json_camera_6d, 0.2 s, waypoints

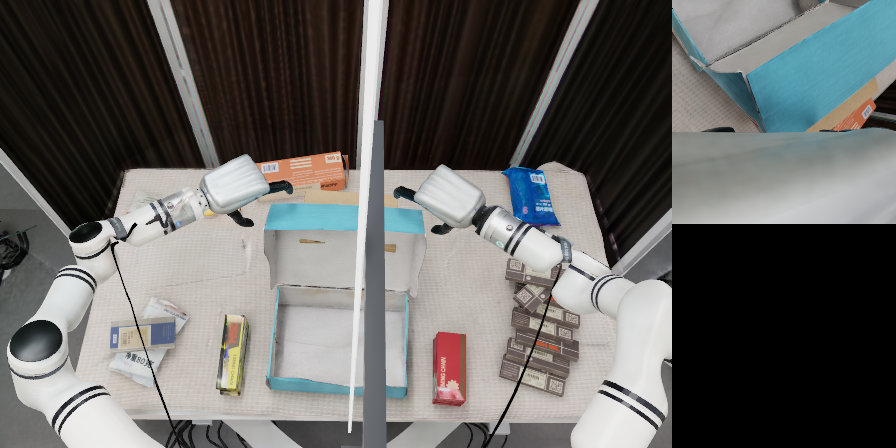R 151 -21 1055, -47 37 80, -75 -65 -14, 84, tips -23 74 136, -33 144 144, -31 76 88, -43 78 70, -59 76 60. L -125 -32 1060, 48 40 78, 77 -61 -16, 84, tips 2 74 138, 15 143 150, 19 75 87, 34 77 76, 49 78 63. Camera 1200, -1 -49 -87
{"right": {"position": [0.151, -0.021, 1.055], "rotation": [-0.467, 0.664, -0.584, -0.746, -0.651, -0.144], "gripper": 0.084, "thumb": [-0.023, 0.074, 0.136], "index": [-0.033, 0.144, 0.144], "middle": [-0.031, 0.076, 0.088], "ring": [-0.043, 0.078, 0.070], "little": [-0.059, 0.076, 0.060]}, "left": {"position": [-0.125, -0.032, 1.060], "rotation": [-0.413, -0.680, 0.606, 0.774, -0.613, -0.161], "gripper": 0.084, "thumb": [0.002, 0.074, 0.138], "index": [0.015, 0.143, 0.150], "middle": [0.019, 0.075, 0.087], "ring": [0.034, 0.077, 0.076], "little": [0.049, 0.078, 0.063]}}

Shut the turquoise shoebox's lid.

{"right": {"position": [0.151, -0.021, 1.055], "rotation": [-0.466, 0.663, -0.586, -0.746, -0.651, -0.143], "gripper": 0.090, "thumb": [-0.023, 0.074, 0.136], "index": [-0.033, 0.143, 0.144], "middle": [-0.031, 0.076, 0.088], "ring": [-0.043, 0.078, 0.070], "little": [-0.059, 0.076, 0.060]}, "left": {"position": [-0.115, -0.033, 1.067], "rotation": [-0.382, -0.695, 0.609, 0.783, -0.593, -0.186], "gripper": 0.090, "thumb": [0.002, 0.074, 0.137], "index": [0.015, 0.143, 0.150], "middle": [0.019, 0.075, 0.087], "ring": [0.034, 0.077, 0.076], "little": [0.049, 0.078, 0.063]}}
